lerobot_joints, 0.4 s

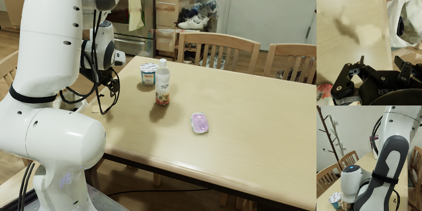R joints 17 28 16 -125 -2 165 36, 509 352 62, 13 21 -97, 5 97 22, 86. Camera -225 -425 732, 67 45 -58, 56 -83 0
{"j1.pos": 16.9, "j2.pos": 27.9, "j3.pos": 16.1, "j4.pos": -124.7, "j5.pos": -1.5, "j6.pos": 164.6, "j7.pos": 36.5, "grip.pos": 98}

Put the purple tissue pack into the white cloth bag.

{"j1.pos": -4.5, "j2.pos": 22.1, "j3.pos": 23.1, "j4.pos": -129.8, "j5.pos": 2.5, "j6.pos": 155.6, "j7.pos": 13.1, "grip.pos": 100}
